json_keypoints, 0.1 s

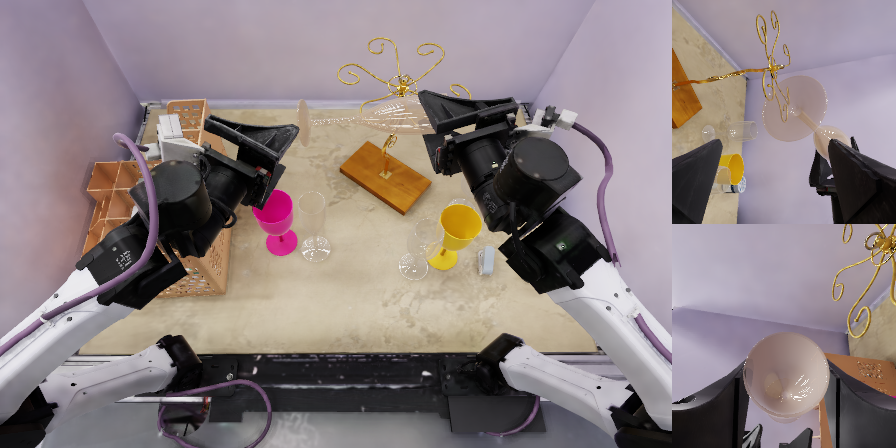R 301 -130 445, 98 22 2, 6 -19 -98, 54. L 261 89 406, 93 -35 -11, -1 -31 95, 87. Camera -112 9 859, 48 0 -88, 0 -100 0
{"right": {"points": [184.0, -155.5, 442.4, 299.0, -122.7, 480.9, 303.4, -136.6, 408.2]}, "left": {"points": [149.3, 131.0, 419.3, 260.6, 72.3, 457.3, 261.5, 105.7, 355.6]}}

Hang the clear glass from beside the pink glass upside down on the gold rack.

{"right": {"points": [169.8, -173.7, 438.8, 288.9, -156.0, 466.0, 288.3, -158.4, 407.8]}, "left": {"points": [150.6, 110.2, 438.8, 265.0, 69.9, 489.4, 264.6, 76.6, 382.7]}}
